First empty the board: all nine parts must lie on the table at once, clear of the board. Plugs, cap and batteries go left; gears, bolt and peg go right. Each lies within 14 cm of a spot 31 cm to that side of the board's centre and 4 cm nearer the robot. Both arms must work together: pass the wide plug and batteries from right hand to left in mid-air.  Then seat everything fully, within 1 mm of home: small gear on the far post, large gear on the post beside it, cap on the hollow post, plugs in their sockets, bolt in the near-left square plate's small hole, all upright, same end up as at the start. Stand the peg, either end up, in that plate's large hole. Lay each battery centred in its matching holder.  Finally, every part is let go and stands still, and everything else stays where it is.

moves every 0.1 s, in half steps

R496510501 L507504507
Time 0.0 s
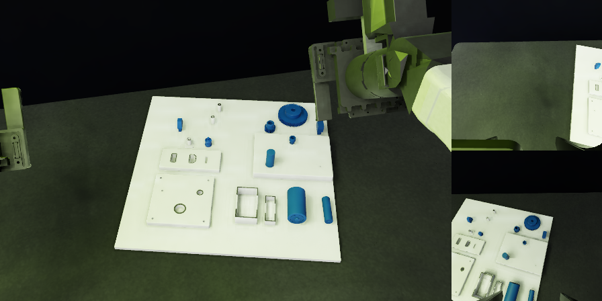C549 R539626376488569571599500516075 L416628353488570570599502516075

R491520502500496500500 L513510515
R484542507498494500500 L529520530
R476568508496490499500 L539532542500500500500
R470590506494486499500 L546546554
R466598509494484499500 L548554558500496500500
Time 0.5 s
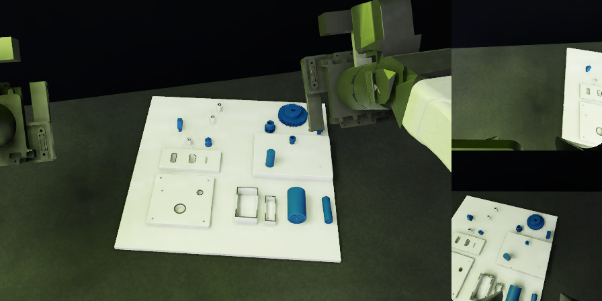C549 R537633377486569571598500519074 L424630359490568572599502512074

R467586514496484499500 L539550551
R464588517496484499500 L537552550500494500500
R462592519498484500500 L539554552500494500500
R462600517496482497500 L544558556
R458600516496484497500 L550560559500496500500
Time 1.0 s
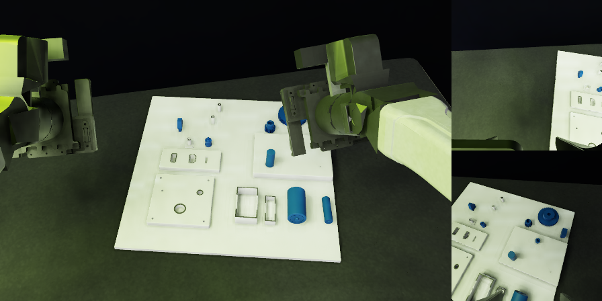C549 R531648380481570569596500526074 L434638370491568573599501511074

R456594518496484499500 L549556561
R453586519498486500500 L548548565504494499500
R458572518500490500500 L550542567506494499500
R460562515500492500500 L552536569506496499500
R463554511 L552534569506496499500
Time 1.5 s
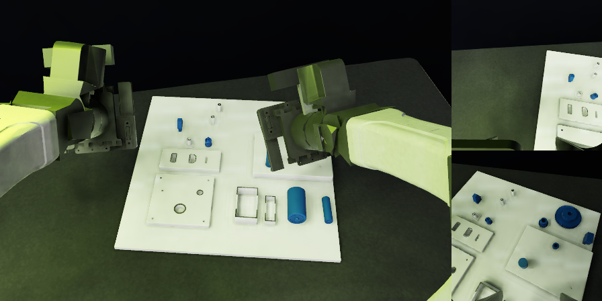C549 R523660384476570567594500533074 L446648381492568573600501510074

R474546507 L552538569506496499500
R484542501 L552542567506496499500
R491538496495502497500 L551546563
R498536491493502496500 L553546563
R498536489493502496500 L553546563504496501500
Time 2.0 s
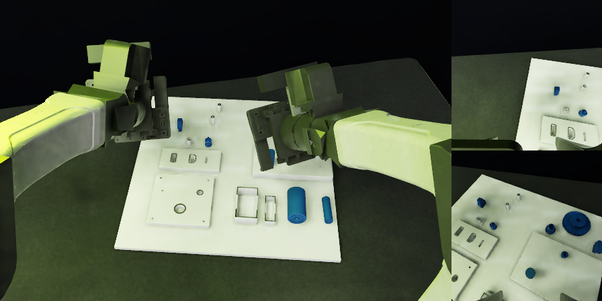C549 R519661386474568569594500535074 L457655394493566575600500509074

R502534488493502496500 L553546563
R502534488493502496500 L550548559
R503534486491500496500 L545548552502498500500
R501536484491500496500 L538544544
R503534484491500496500 L530540534
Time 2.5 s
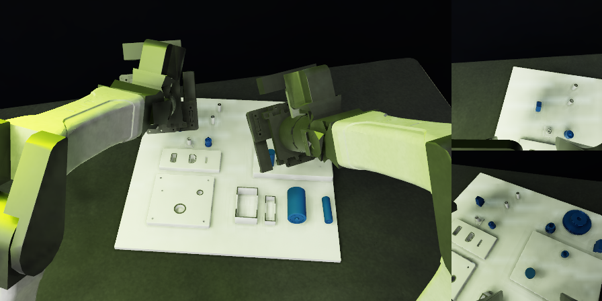C549 R519664385475569568594500534074 L467661404494564577600500508074

R502524488492500498500 L525536529
R501510494 L520534522
L517534518
L512536513495496503500
L511536508495496503500
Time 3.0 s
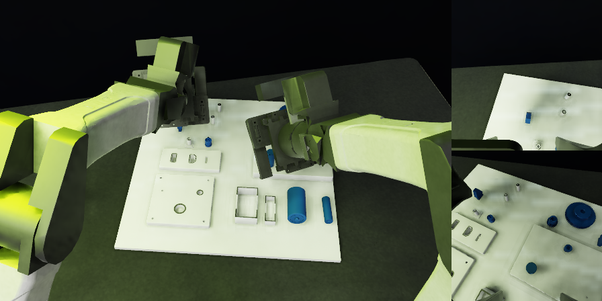C549 R519666384476571566594500534074 L471662410494562578600499508074

L509538506493496503500
L509540504493498503500
L509538504493498505500
L506538499491498504500
L503536496491498504500
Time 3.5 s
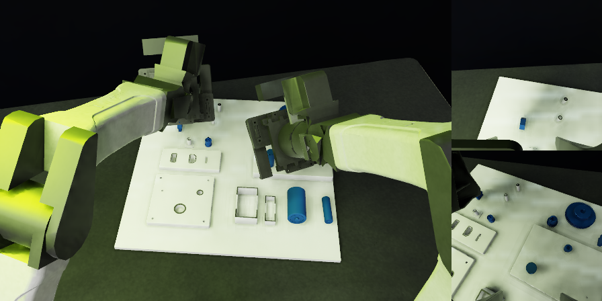C549 R519666384476571566594500534074 L474663413494561579600498508074

L500536492491498504500
L496538489491498504500
L496538487489498504500
L496538487489498504500
L496536487491498504500
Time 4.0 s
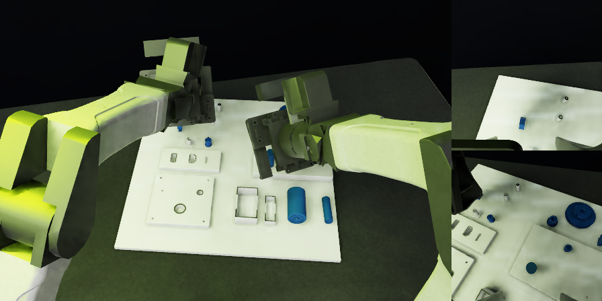C549 R519666384476571566594500534074 L474665412494563578600499509074

L498526489493498505500
L499512494
L498502498
hold
hold
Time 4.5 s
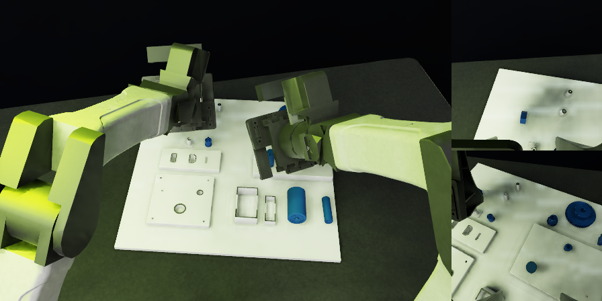C549 R520666384476571566594500534074 L474668411492565576600501510074

hold
hold
R496502511502500500462 L498500510500504498460
R494506521502500500462 L497502516498508500460
R489512535502500500476 L499506524498514500469
R485518546 L498508528496520499490
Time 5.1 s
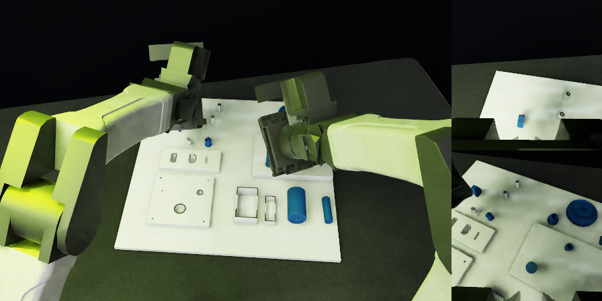C549 R519668385476573564594500534033 L474668413494565576600501507027

R482520549504500501508 L494512531496522499509
R482518548506500501500 L494512531494524501500
R486506540508500502500 L498510522496520501500
R489504535508500502500 L503512515496520501500
R490502531510500502500 L504516509496518501500
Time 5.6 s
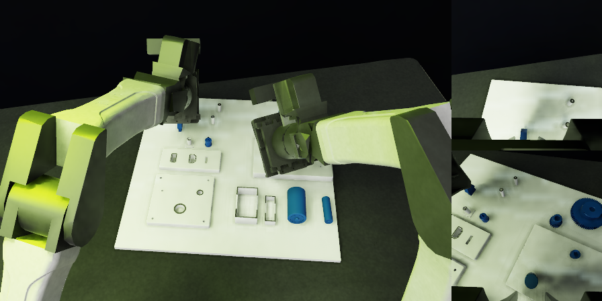C549 R518672388477574563594500534035 L473671418500566575600501499029

R490504531510500502500 L504518513496516499500
R491504527508500502500 L500514510496512499500
R493506523506500501500 L499514506498510500500
R494506519 L497512504498508500500
R494506519 L499514506500508500500
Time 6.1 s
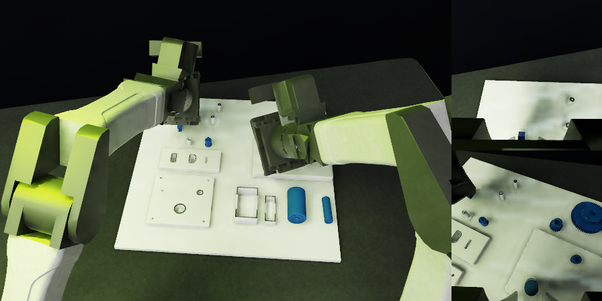C549 R517673390476572565594500534035 L473673419503567574600501495029

R497506518 L501516506500506500500
R497506516 L499518506
R497506516 L498510508
R495506513 L500502508502506498500
R495506513 L500498510505506497500
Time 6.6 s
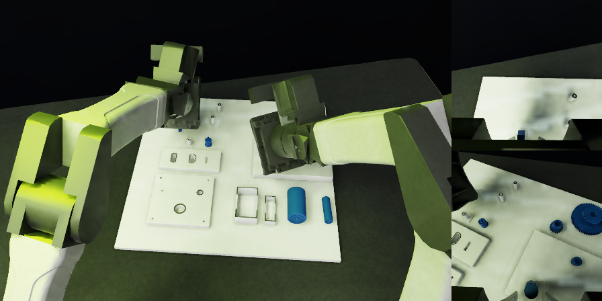C549 R517674390476572565594500534035 L473676419503569573600502494029

R496504511 L500498510505506497500
R498500510 L500498510504504499500
R498494510 L499500506
R498492508
R499494506 L500504500
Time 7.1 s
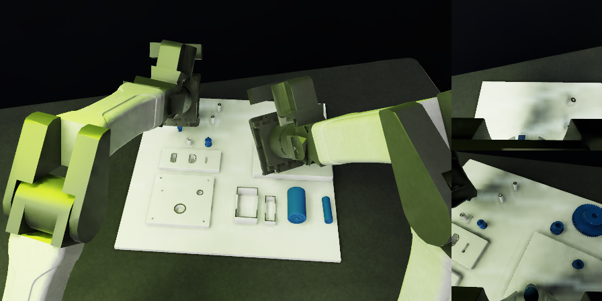C549 R517674391476571566594500534035 L473675420505567574600501493029

R499496504 L500506498
L498508498
L497508495
L499508496
L499506496
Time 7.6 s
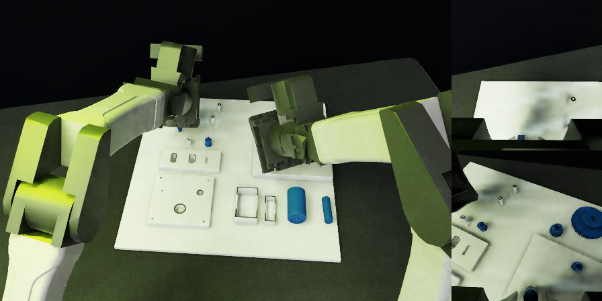C549 R517674392476571566594500534035 L473676420505567574600501492029

hold
hold
hold
R500502498500500500465 L494500501
R500502498500500500465 L485498501
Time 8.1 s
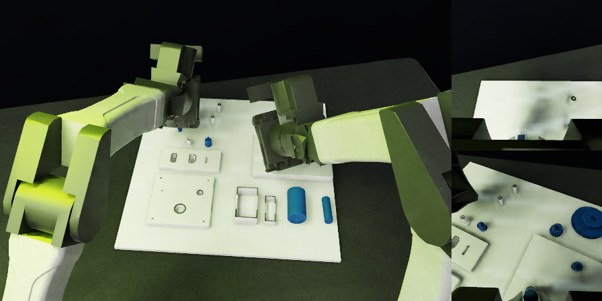C549 R517674392476571566594500534017 L473676420505567574600501492029

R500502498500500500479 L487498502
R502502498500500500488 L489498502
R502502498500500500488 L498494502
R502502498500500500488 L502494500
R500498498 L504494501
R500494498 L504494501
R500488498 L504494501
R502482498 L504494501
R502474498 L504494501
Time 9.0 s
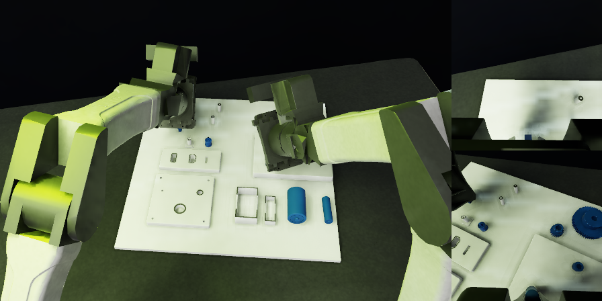C549 R517674392476571566594501534013 L471676420504568574600501493029

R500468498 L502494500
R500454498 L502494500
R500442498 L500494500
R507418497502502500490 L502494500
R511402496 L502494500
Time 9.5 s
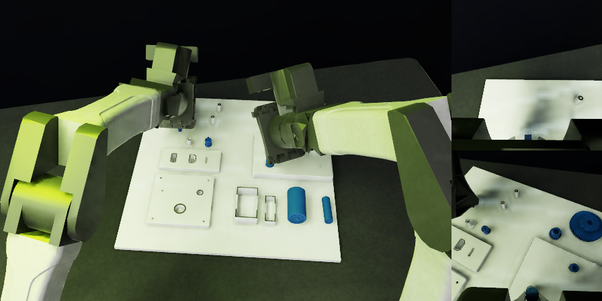C549 R517668392476572565594500534006 L471676420504568574600501493029

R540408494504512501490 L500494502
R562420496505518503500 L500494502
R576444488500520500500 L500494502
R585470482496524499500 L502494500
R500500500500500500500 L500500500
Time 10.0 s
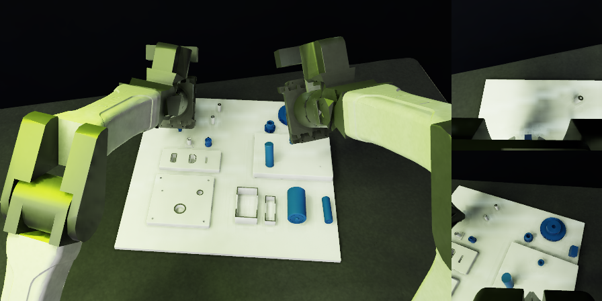C549 R528657393484570570597499524000 L471676420504568574600501493029

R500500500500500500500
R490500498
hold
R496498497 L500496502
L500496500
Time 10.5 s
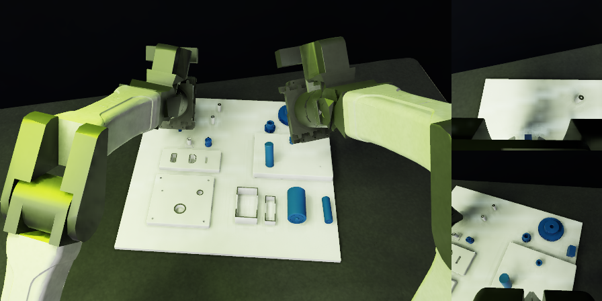C549 R527657393484570570597499524000 L471677420504567574600501493029

R493500496496498501540 L500496500500500500471
R487502493492496500540 L500496500500500500471
R480506490482496498540 L500496500500500500484
R472512486474494495540 L500494500500500500493
R460520476465492493527 L500496500500500500493
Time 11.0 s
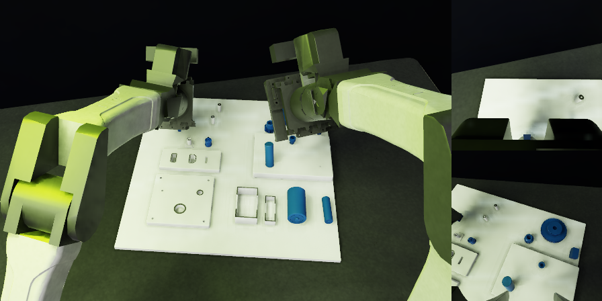C549 R525657395484573566597499526066 L471677420505568574600501493007

R454528464457490491516 L500496500500500500493
R461532460457492491500 L500484500
R470530457459494492500 L500472500
R482524458467498493500 L500450500
R489518463472498497500 L500426500
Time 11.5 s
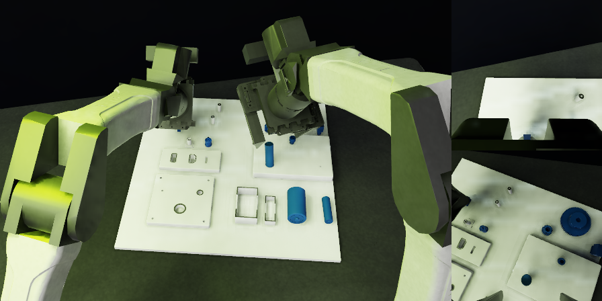C549 R518660392485585550595499531074 L471676420504569573600502493007

R494512470482500498500 L486402497
R494508478488500500500 L475388491
R495506483490500500500 L472402486
R493504486492500500500 L447430477500496500493
R492502488494500501500 L429462468
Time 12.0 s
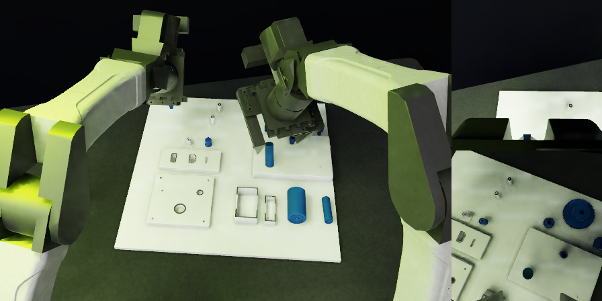C549 R518661390486588546595499531074 L467659419505566575600501493007

R492502490494500501500 L417488457496496501493
R493502493 L413504454496496501493
R495502495 L418502463
R497502495 L425496469
L428488473506500499493
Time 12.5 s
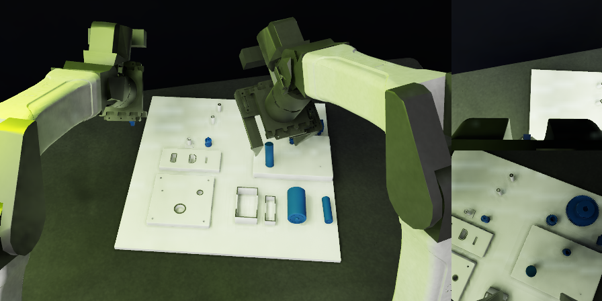C549 R518661389486589544595500531074 L449661408501570571600501497007

L425482475508500500493
L427482475508500500493
L426486473508500500493
L424490471506500499493
L426494471506502499493
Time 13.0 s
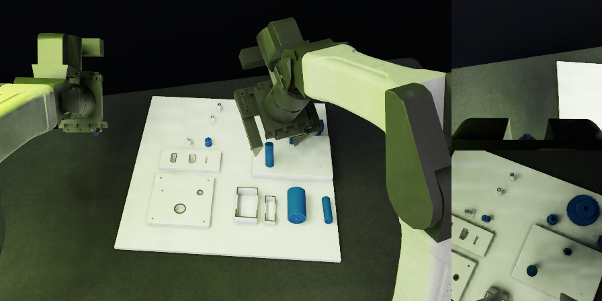C549 R517661389486589544595500531074 L433660400499569572600501500007

L424494471
L425494469506502501493
L427494469
L429500470506502501493
L429508470
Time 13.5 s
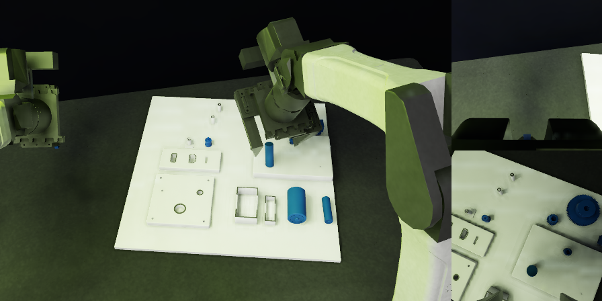C549 R517661389486589544595500531074 L417660393498569572600501502007

L431514470504502501493
L449536478
L467548489
L484552497504504499493
L489548502
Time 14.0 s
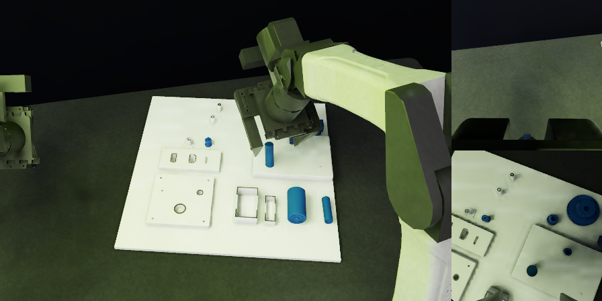C549 R517661389486589544595500531074 L407667387498568573600501502007

L495548507
L493552507
L495554503
L496550501
L496546501
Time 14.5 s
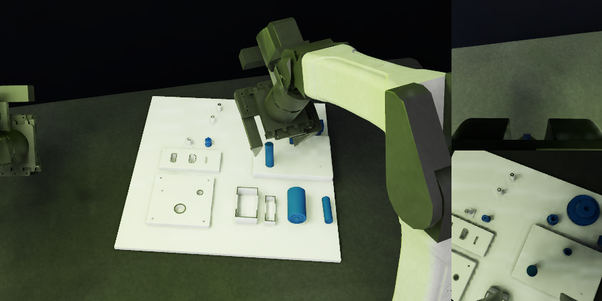C549 R517661389486589544595500531074 L407671388499567574600501501007

L496544501
L496544499
L496546497
L497542495
L496536497
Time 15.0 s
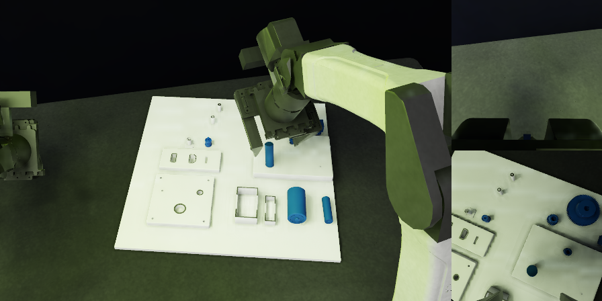C549 R517661389486589544595500531074 L407674389498566575600501501007

L496532497
L496530497
L497530495
L497532495
L497528493
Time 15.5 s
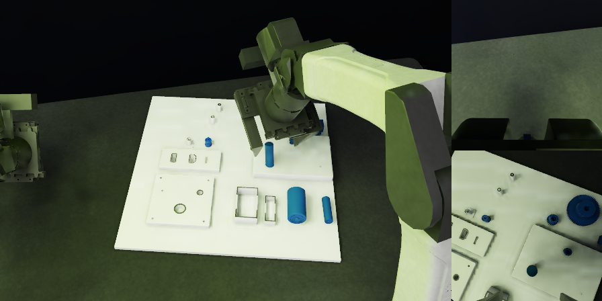C549 R517661389486589544595500531074 L407677389499567574600501501007

L499518494
L500504498
hold
L499496504
L500496502
L500496502
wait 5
R498508508500500500462 L500496502502500502521
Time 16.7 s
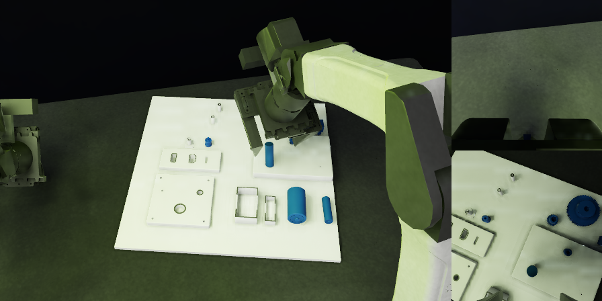C549 R517661389485589544595500531067 L407678388499568573600500501007

R497516516500500500462 L500496502502500502521
R495528524500500500476 L500496502502500500519
R494534529
R495524526502500500509
R495516526
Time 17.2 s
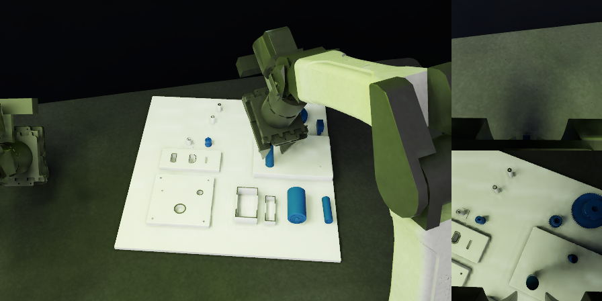C549 R517667391486589542595500531036 L407678388499567574600501501027

R497510526506500501500
R497512524
R500514518
R502516513
R502516511
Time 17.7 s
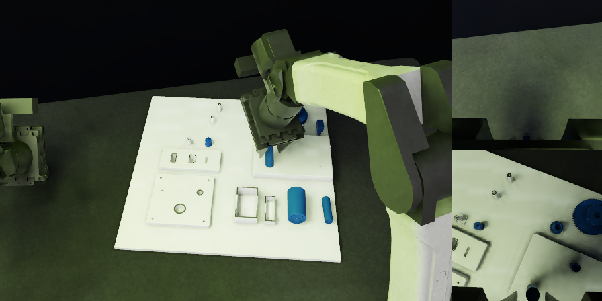C549 R516669393485588544595500531036 L407678388499567574600501501027

R502516511
R505520505
R506524501
R506520499
R507520497
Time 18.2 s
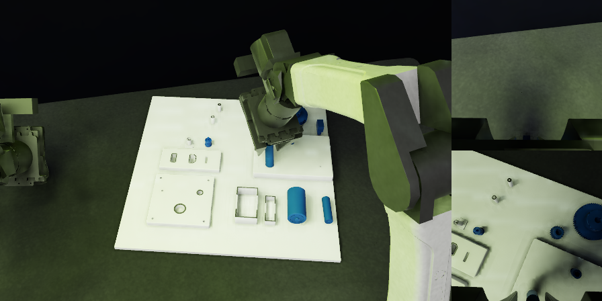C549 R515669395485587546595500531036 L407678388499567574600501501027

R507518497
R507518495
R509518496
R509516496
R507514495
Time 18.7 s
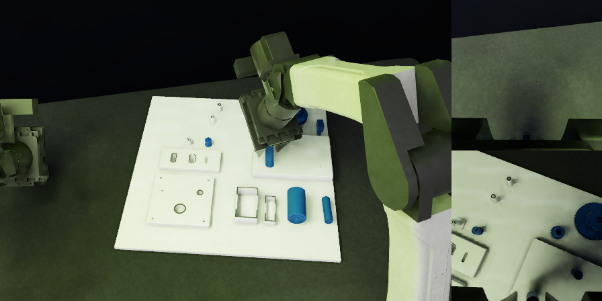C549 R515671395485588545595500531036 L407678388499567574600501501027

R505510495
R505504497
hold
hold
hold
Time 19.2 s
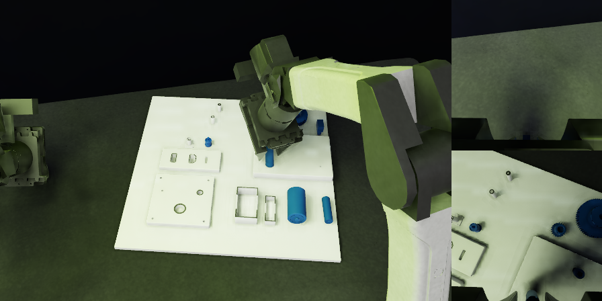C549 R516672394485588544595500531036 L407678388499567574600501501027

R500498500500502500464 L500498500500500500540
R500498500500502500464 L500498500500500500540
R500498500500502500478 L500498500500500500534
R498498500500500502487 L500498500500500500512
R498498500500500502487
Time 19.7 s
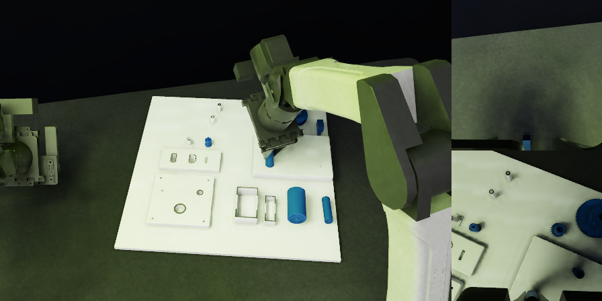C549 R516672394486588544595500531013 L407678388499567574600501501073

R500498500500500502487
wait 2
L501488496
L500478492
L501454484
L502440478
R500496500 L519434475496502499500
